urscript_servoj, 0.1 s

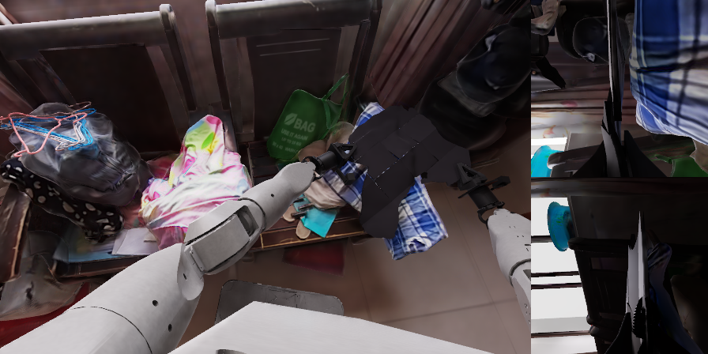R joints -24 -31 16 17 -89 -41 59, 637 -522 283, 90 43 -5, -5 -2 -100, 8. L joints 30 0 -53 -31 -74 -16 -35, 658 -164 280, 62 -78 -5, -3 4 -100, 10. Torso joints -352. Base. Head 8 66. Camera 151 70 1074, 40 6 -91, 15 -99 0
servoj([-0.4259, -0.5479, 0.2756, 0.2891, -1.5503, -0.7103, 1.0383]) # right
rq_move(232) # right
servoj([0.5176, -0.0038, -0.9245, -0.5373, -1.2853, -0.2849, -0.6195]) # left
rq_move(228) # left
set_torso([-0.352])
set_base([0.000, 0.000, 0.0000])
set_head([0.1454, 1.1502])

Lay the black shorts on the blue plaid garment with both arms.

servoj([-0.4400, -0.5442, 0.2714, 0.2711, -1.5323, -0.7103, 1.0529]) # right
rq_move(255) # right
servoj([0.5227, -0.0082, -0.9245, -0.5281, -1.2849, -0.2828, -0.6235]) # left
rq_move(255) # left
set_torso([-0.367])
set_base([0.000, 0.000, -0.0006])
